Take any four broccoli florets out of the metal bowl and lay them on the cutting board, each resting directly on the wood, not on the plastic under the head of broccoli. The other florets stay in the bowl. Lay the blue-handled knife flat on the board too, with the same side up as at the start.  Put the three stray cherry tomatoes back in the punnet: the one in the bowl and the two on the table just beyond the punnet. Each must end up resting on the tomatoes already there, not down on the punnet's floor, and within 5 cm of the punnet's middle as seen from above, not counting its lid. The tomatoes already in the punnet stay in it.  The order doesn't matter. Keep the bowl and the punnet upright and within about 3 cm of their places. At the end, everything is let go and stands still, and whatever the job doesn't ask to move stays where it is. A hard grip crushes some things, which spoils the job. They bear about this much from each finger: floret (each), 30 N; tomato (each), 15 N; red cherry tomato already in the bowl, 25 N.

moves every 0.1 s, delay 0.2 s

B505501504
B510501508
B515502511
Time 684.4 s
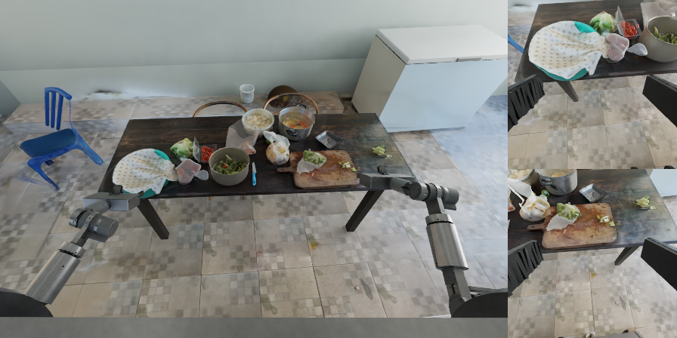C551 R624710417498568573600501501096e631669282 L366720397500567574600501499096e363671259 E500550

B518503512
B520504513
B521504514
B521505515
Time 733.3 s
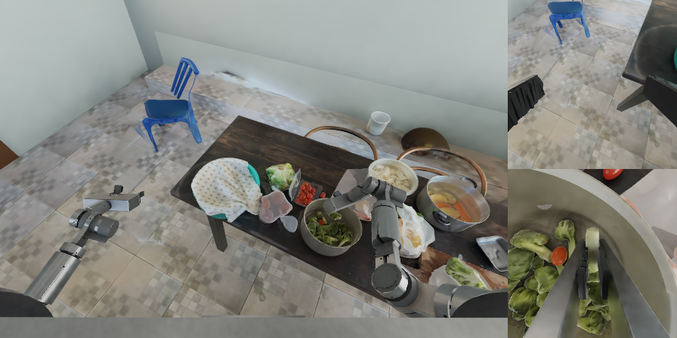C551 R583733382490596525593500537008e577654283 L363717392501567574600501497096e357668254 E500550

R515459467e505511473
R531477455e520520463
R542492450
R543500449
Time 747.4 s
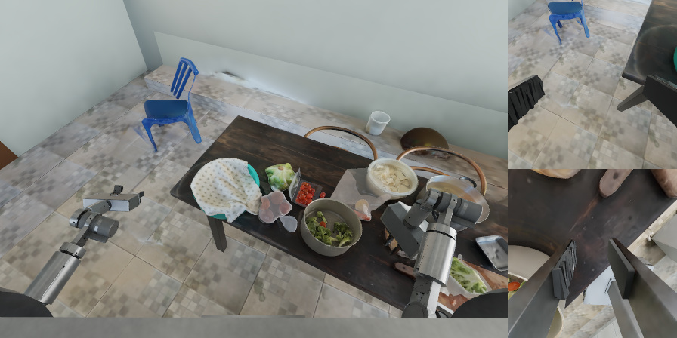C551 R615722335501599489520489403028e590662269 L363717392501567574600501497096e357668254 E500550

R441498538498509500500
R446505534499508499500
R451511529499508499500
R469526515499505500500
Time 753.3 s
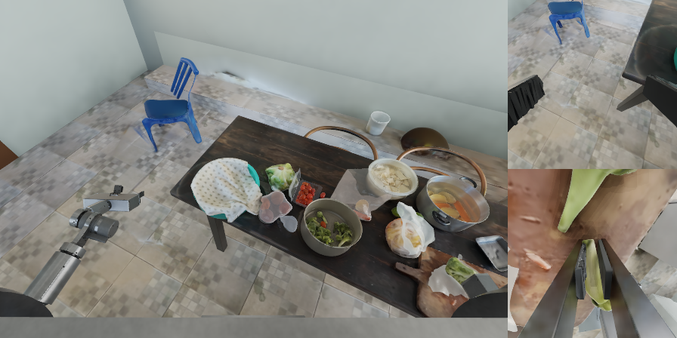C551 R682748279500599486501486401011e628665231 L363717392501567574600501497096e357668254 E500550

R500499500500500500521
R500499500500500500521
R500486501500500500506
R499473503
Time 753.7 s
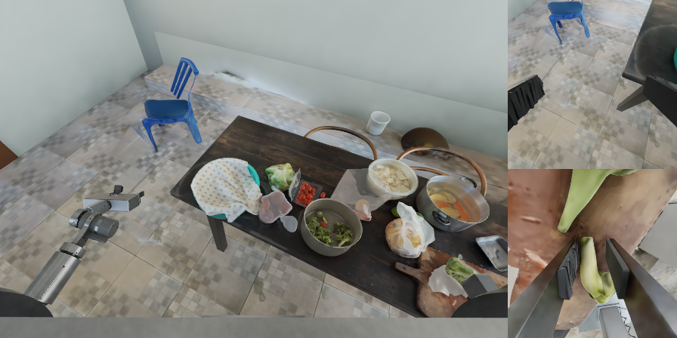C551 R682748279500599486502486401032e628665231 L363717392501567574600501497096e357668254 E500550

R489466513503494500505
R478463522505489499505
R465468530506484498500
R455473537508480498500
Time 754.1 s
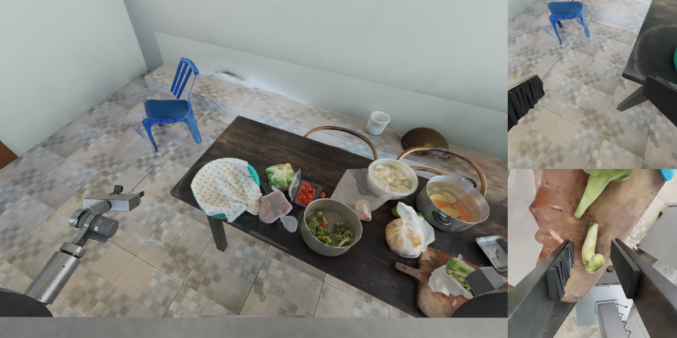C551 R677734284502599490510490401036e626664229 L363717392501567574600501497096e357668254 E500550

R451478540508479498500
R450482540508479498500
R449486541509479498500e492500497
R449490542509479498500e495500500
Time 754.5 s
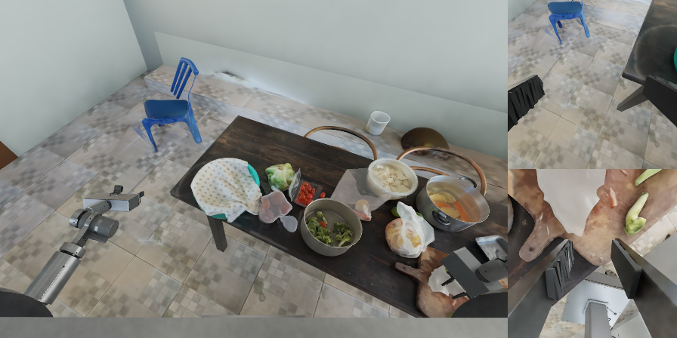C551 R657725301506600503540500408036e620665228 L363717392501567574600501497096e357668254 E500550

R449494541508479498500
R448496542508480498500
R448498542508480498500
R447498542508479498500
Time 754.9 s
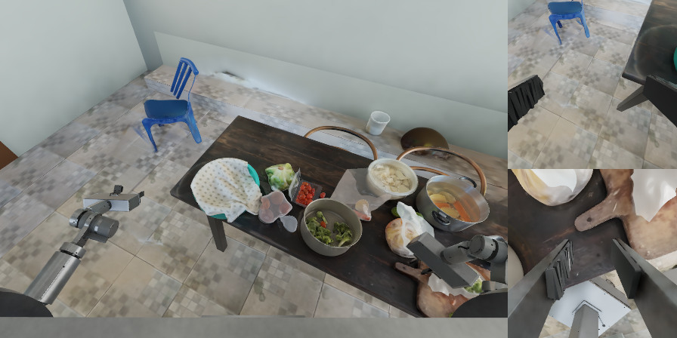C551 R635722320507598518567509426036e616665229 L363717392501567574600501497096e357668254 E500550

R447498542508479498500
R448498542508480498500e499504519
R448498542508480498500e500504522
R449497542508479498500
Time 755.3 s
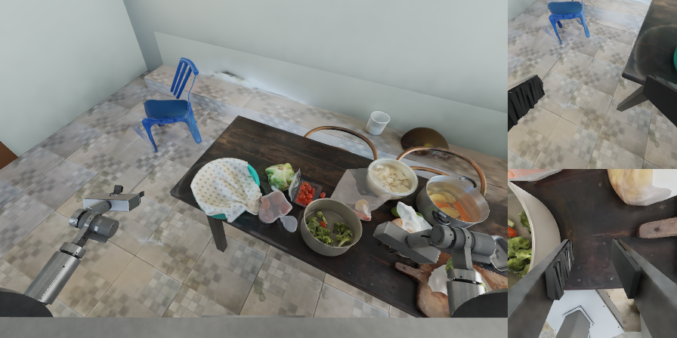C551 R612722338502595532587514452036e612667236 L363717392501567574600501497096e357668254 E500550

R448497542508479498500
R448498542508480498500
R452503541508480498500
R456507540508480498500
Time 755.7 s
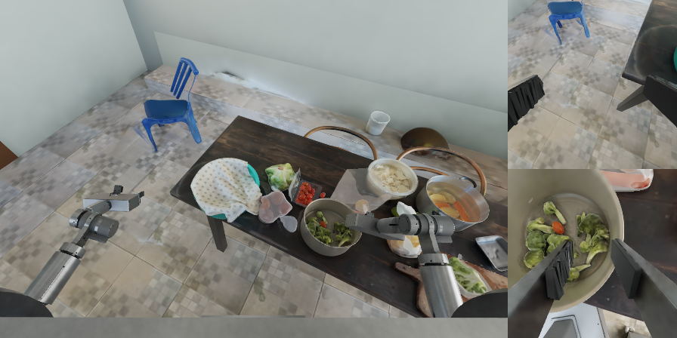C551 R590721357493590542597515484036e611668247 L363717392501567574600501497096e357668254 E500550

R470519533504489499500
R482529527
R489534523
R492537521
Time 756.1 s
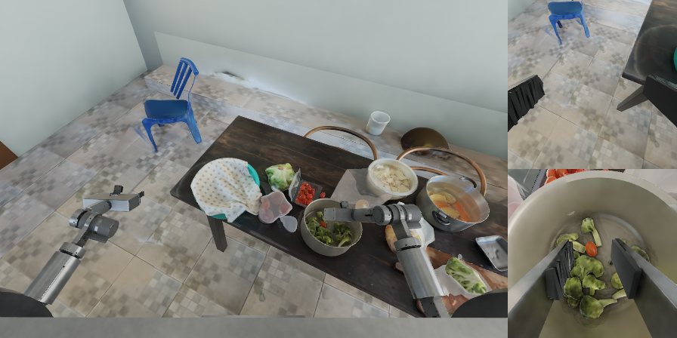C551 R577730372487587547599514502036e609668258 L363717392501567574600501497096e357668254 E500550

R495530516
R496521512
R498510506
R500501502
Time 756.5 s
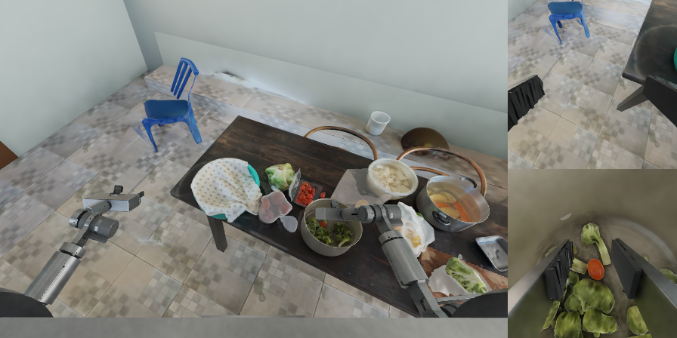C551 R574743379487587547599514502036e607668265 L363717392501567574600501497096e357668254 E500550

hold
hold
hold
hold
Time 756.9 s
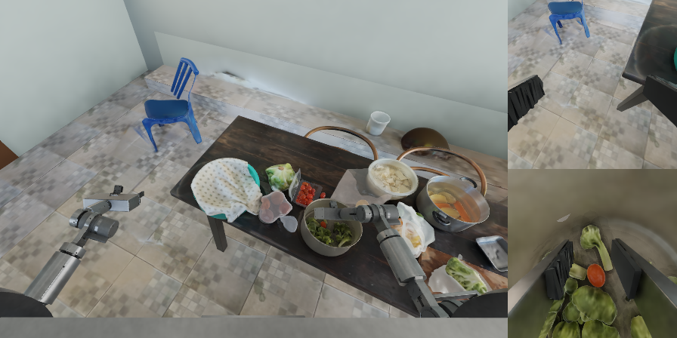C551 R574743379487587547599514502036e606667268 L363717392501567574600501497096e357668254 E500550

R498508504
R496516509
R496517511
R497516511
R498513508
R498510506
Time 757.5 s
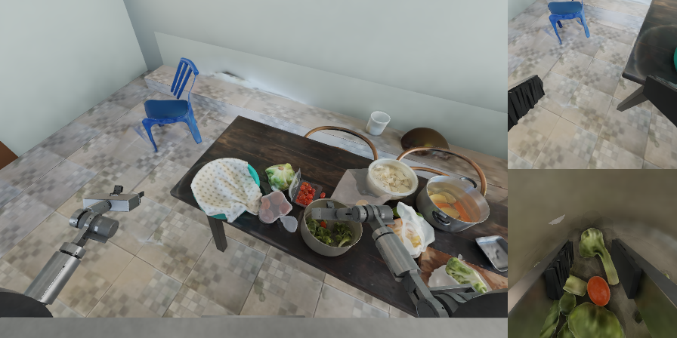C551 R573751384487587547599514502036e606666272 L363717392501567574600501497096e357668254 E500550

R499505503500500500495
R500500501500500500495
R500499500500500500492
R500500500500500500492
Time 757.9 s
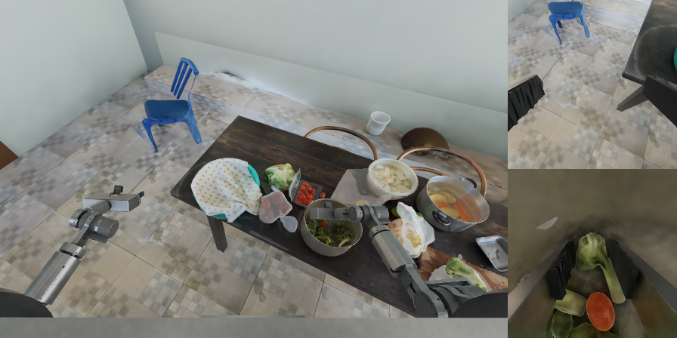C551 R572753385487587547599514502032e605666274 L363717392501567574600501497096e357668254 E500550

R500500500500500500493
R500499500500500500495
hold
hold
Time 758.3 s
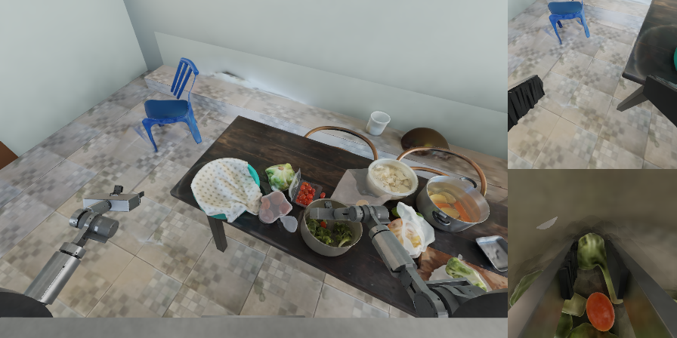C551 R572753385487587547599514502024e605666274 L363717392501567574600501497096e357668254 E500550

hold
R500488499500500500495
R500476498500500500507
R501468495
R502462493
R505452487
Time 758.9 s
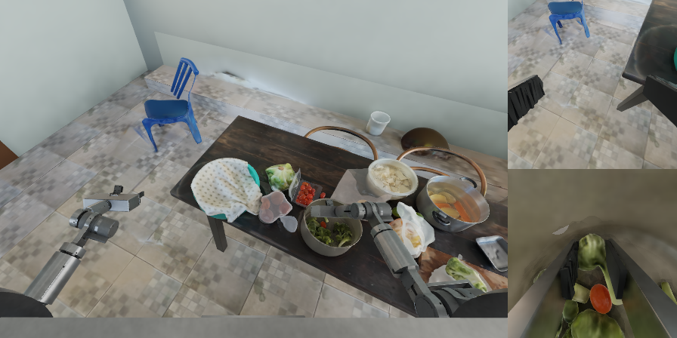C551 R572744384487588547599514502023e605666271 L363717392501567574600501497096e357668254 E500550

R508444482
R523459470
R536475460
R543490454
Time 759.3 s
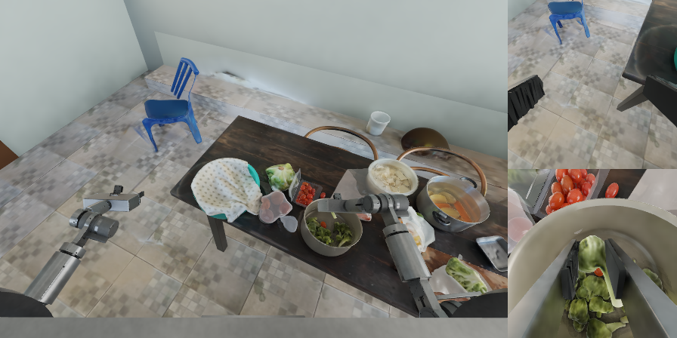C551 R577724376486587547599514502023e610668261 L362717392501567574600501497096e357668254 E500550

R546499453500501500507
R548503452
R547503452
R547502452
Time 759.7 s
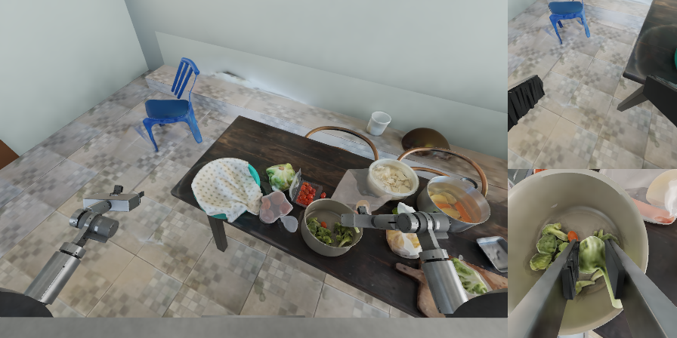C551 R596722356486587547599515501022e624667242 L363717392501567574600501497096e357668254 E500550

R547502451
R548503451
R548503451
R547506451
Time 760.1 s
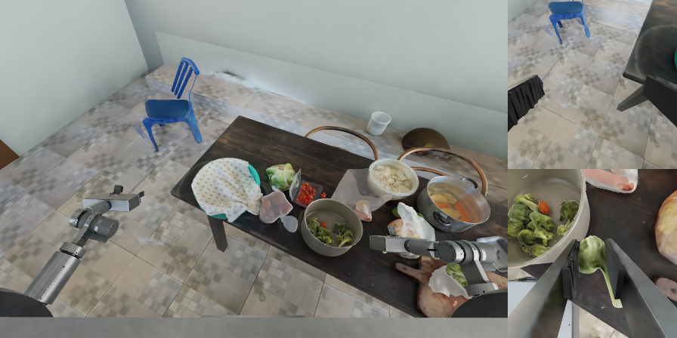C551 R616722335486587547599515501022e641659220 L363717392501567574600501497096e357668254 E500550

R547508451
R547511451
R546514451
R545518452
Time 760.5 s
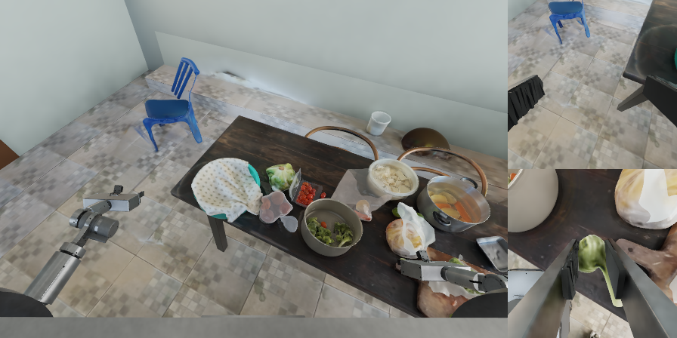C551 R635725315486587548599515501023e657643201 L363717392501567574600501497096e357668254 E500550

R545520454
R536526464
R528532473
R518529484
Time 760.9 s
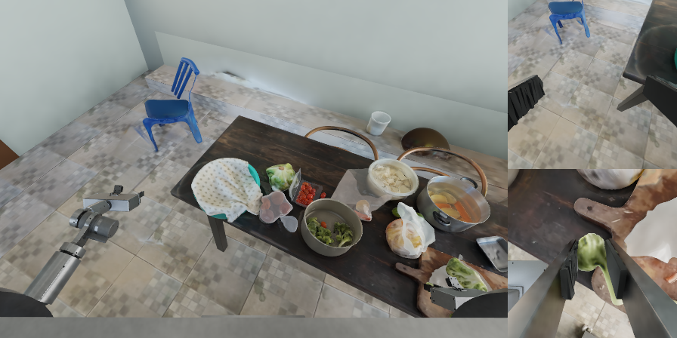C551 R653734297487587547599515501024e668629192 L363717392501567574600501497096e357668254 E500550

R512526491
R505519497
R501514500
R500507501
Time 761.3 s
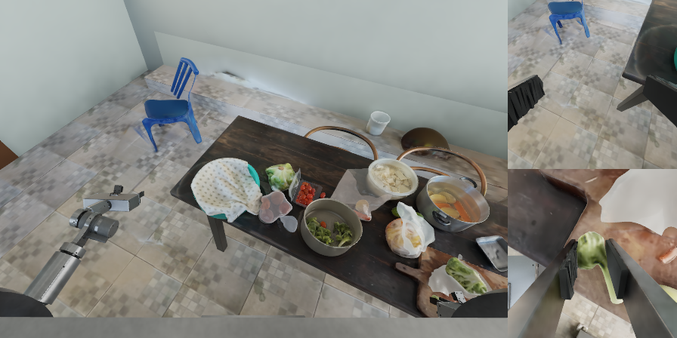C551 R659746293487587547599514501024e672627194 L363717392501567574600501497096e357668254 E500550

hold
hold
hold
R500499500500500500520 L506497488492498499500
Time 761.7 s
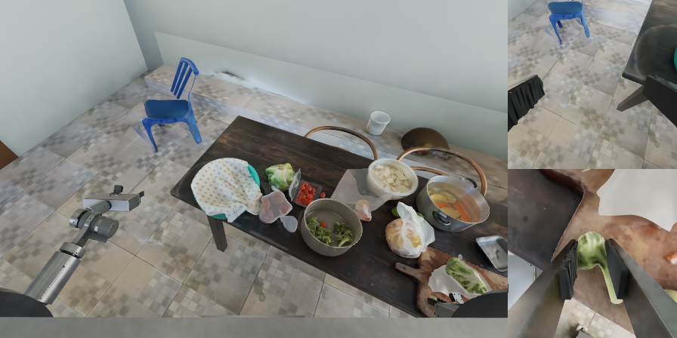C551 R659747293487587547599514501024e672629195 L363717392501567574600501497096e358668255 E500550

R500499500500500500520 L512495476483496498500
R501487495500500500506 L522489463473494497500
R502476490 L528486452466493496500
R503465487 L531483451464492495500
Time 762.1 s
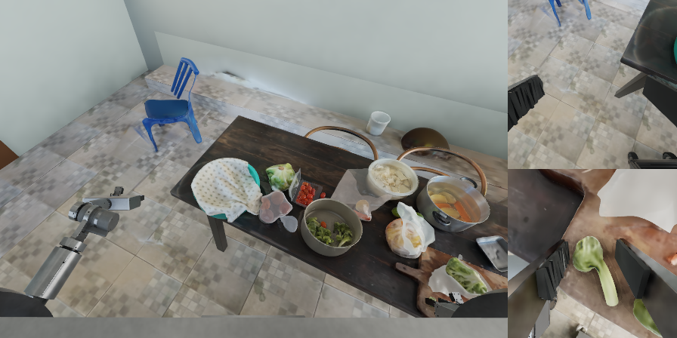C551 R659745293487587547599514502044e672626194 L367717380499585553600500503096e362668262 E500550

R501456486 L531483450463491495500
R499452486 L530484453466492495500
R497451487 L528485456468493496500
R497463490 L521489468477495497500
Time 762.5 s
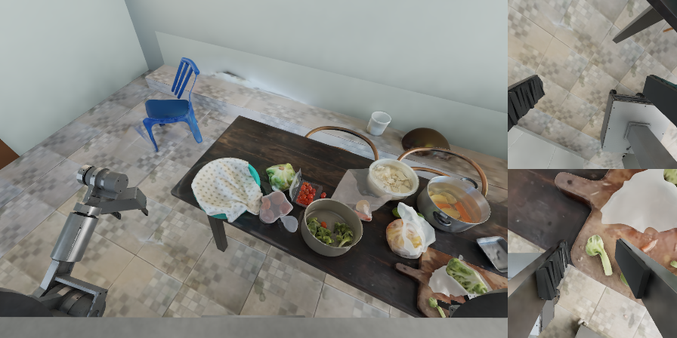C551 R659727287487587547599515501044e674615186 L380711357502600500599498517096e374665281 E500550

R498475493 L514492480485496497500
R500488497 L506497490492498499500
R501497499 L502499500
hold
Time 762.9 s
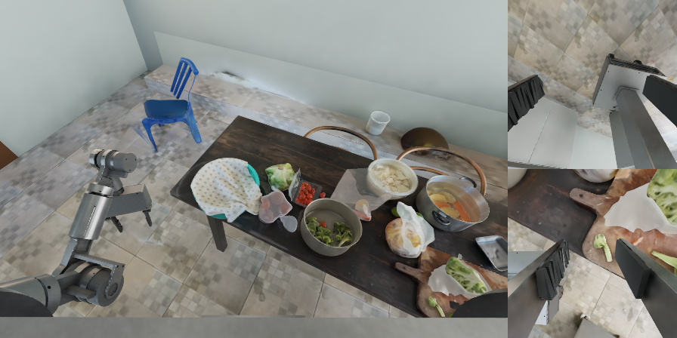C551 R658716284487587547599514501044e674606181 L386708347506597475597500523096e381661291 E500550

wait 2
B504496495
B508492490
B511489486
B514486484
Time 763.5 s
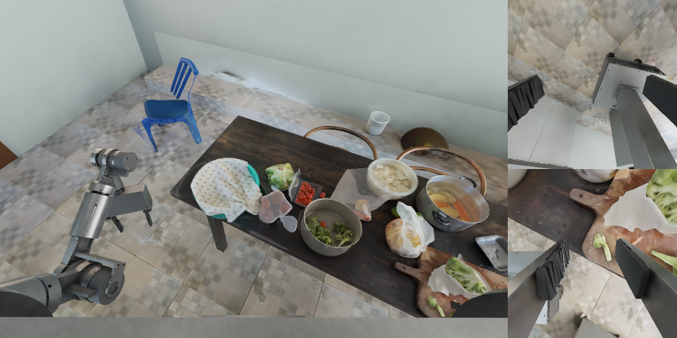C551 R658716285487587547599514501044e675605181 L386708347506597475597500523096e382661292 E500550

B515484482
B515484481
B515483481
B514483481
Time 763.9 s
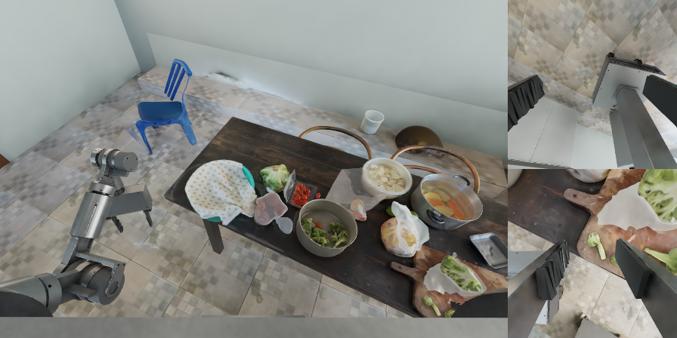C551 R660716284487587547599514501044e676605181 L389708349505597475598500522096e384661293 E500550

B514483481
B514483480
B514483480
B514483480
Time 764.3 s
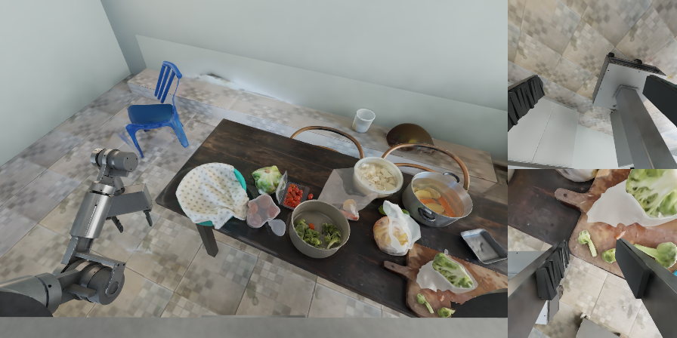C551 R666718288487587547599514501044e682607184 L394709351506597475597500522096e389663296 E500550

B515483480
B515483480
B515483480
B515483481
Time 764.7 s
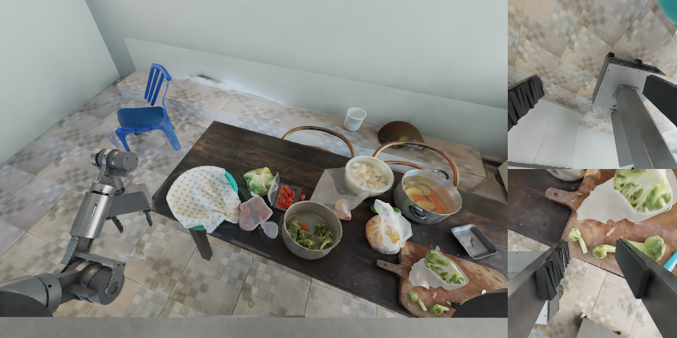C551 R661714291487587547599514501044e677603187 L390706355505597475598500522096e385659299 E500550

B514483480
B514483481
B514484481
B515484480
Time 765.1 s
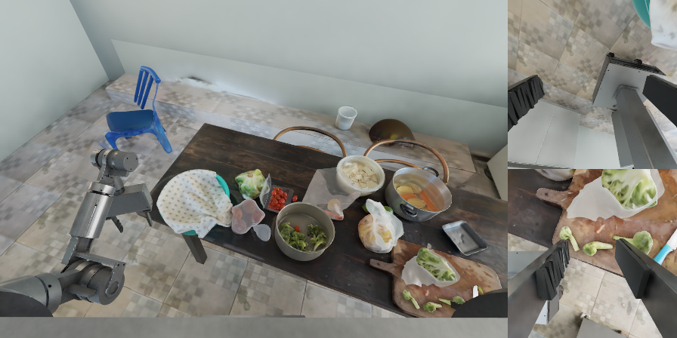C550 R667716290487587547599514501044e683605187 L395708354506597475597500522096e390661298 E500550

B515484480
B515483480
B515483480
B515483480
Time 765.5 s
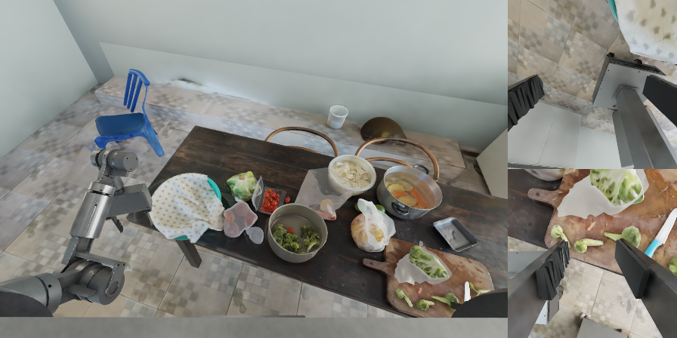C551 R665717283487587547599514501044e682606179 L394709346506597475597500522096e389662291 E500550

B515483480
B515483480
B515483481
B514483480
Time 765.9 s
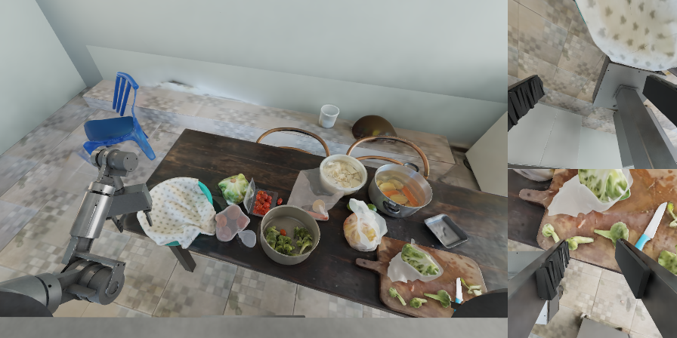C551 R663716289487587547599514501044e679605185 L392708353505597475598500522096e386661297 E500550

B514483480
B514483480
B515483480
B515483480
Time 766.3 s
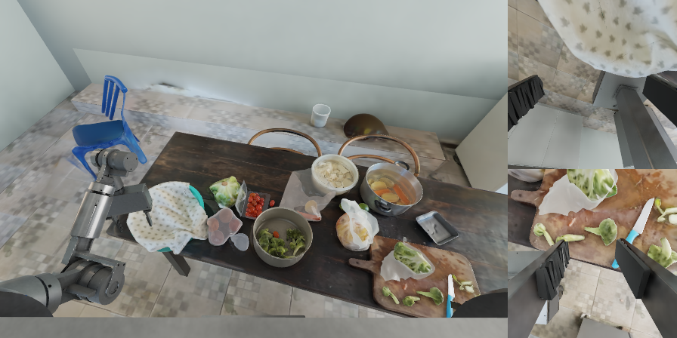C550 R664718288487587547599514501044e680607184 L393710352505597475598500522096e388663296 E500550

B515484481
B515484481
B515484481
B515483480
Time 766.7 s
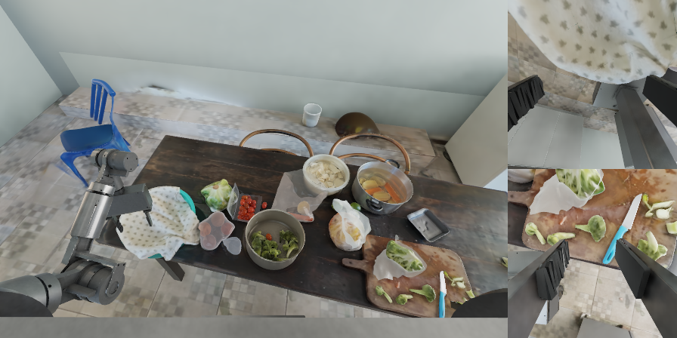C551 R663718287487587547599514501044e680608183 L392710350506597475597500522096e387664294 E500550

B515483480
B515483480
B515483480
B515483480
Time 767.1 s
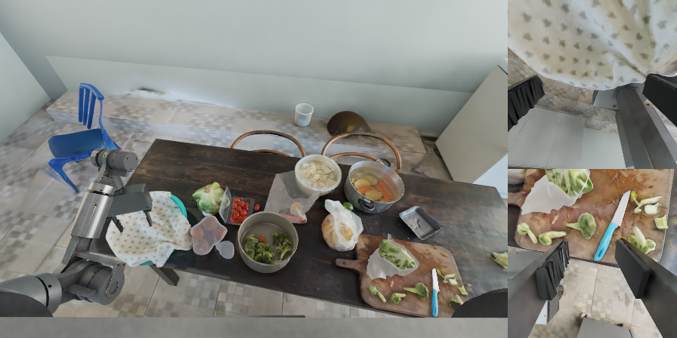C551 R665718283487587547599514501044e682607179 L394710346506597475597500522096e389663290 E500550

B515483480
B515484480
B515484481
B515484481
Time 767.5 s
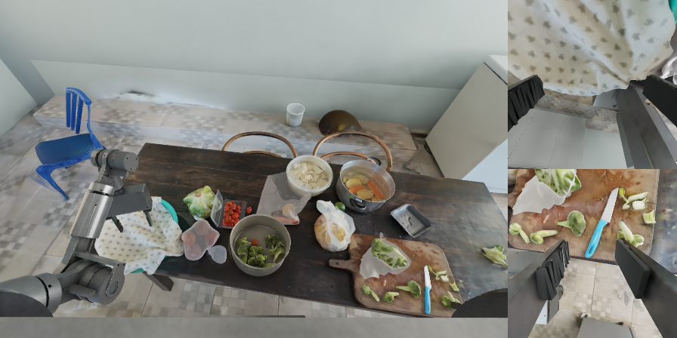C552 R664719285487587547599514501044e681608182 L393711348506597475597500523096e388664293 E500550

B515483481
B515483480
B515483480
B515483480
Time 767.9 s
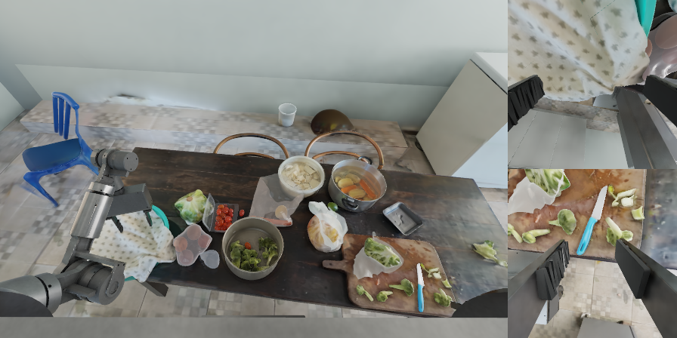C551 R666715287487587547599514501044e682604184 L395707351506597475597500522096e390660296 E500550

B515484480
B515484480
B515484481
B515483480
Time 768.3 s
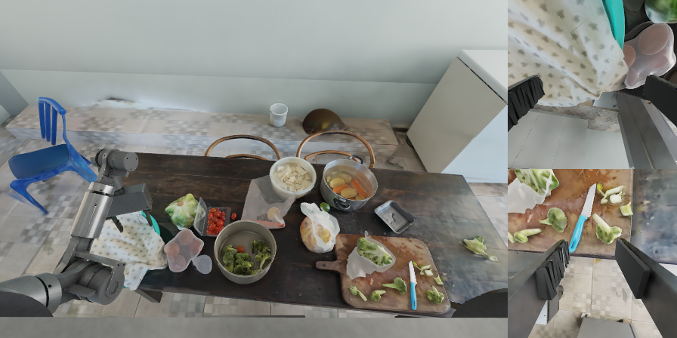C550 R666716291487587547599514501044e683605187 L394708353506597475597500523096e389662297 E500550

B515483480
B515483480
B515483480
B515484480
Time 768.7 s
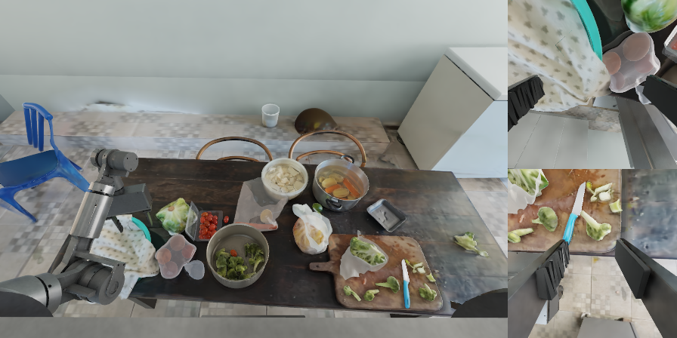C551 R668714288486587547599514502044e685604185 L396706349506597475597500523096e391660293 E500550

B516484481
B516484481
B516484481
B515483480
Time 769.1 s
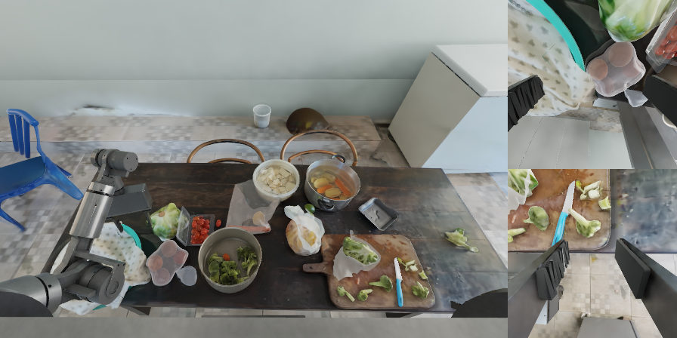C550 R663715288487587547599514501044e679604184 L392707353505597475598500522096e387660297 E500550

B515483480
B515483480
B515484480
B515484480
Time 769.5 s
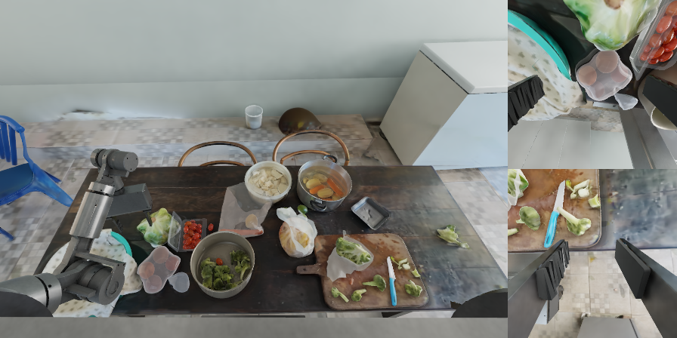C550 R667716287487587547599514500044e682605184 L396708353505597475598500522096e390661297 E500550

B516484480
B516484480
B516483480
B516483481
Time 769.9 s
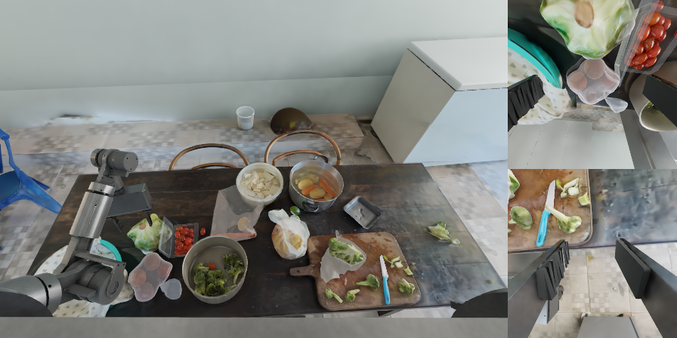C551 R666718284487587547599514500044e681607181 L395710351505597475598500521096e389663295 E500550

B515483481
B515484480
B515484480
B515484480
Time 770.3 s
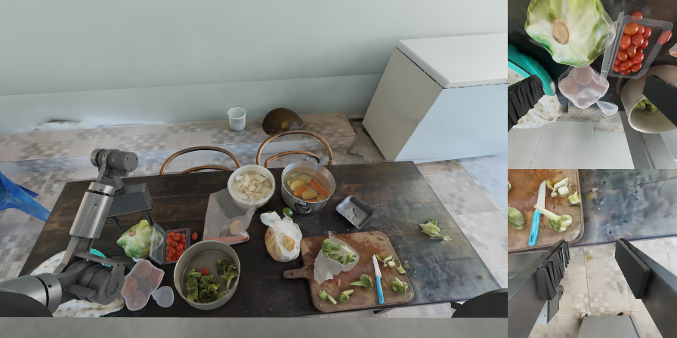C551 R662716285487587547599514501044e679605181 L391708348506597475597500523096e385661293 E500550

B515484480
B516484480
B516484480
B516484481
